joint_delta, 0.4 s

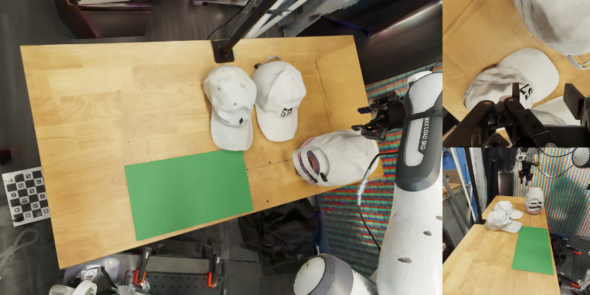R joints -19 41 -16 -59 17 101 -109, 677 -340 271, 8 7 -99, -96 28 -6, 50. Camera 383 292 886, 19 -35 -92, 15 -91 38

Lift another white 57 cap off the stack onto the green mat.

R463483512481457497263499
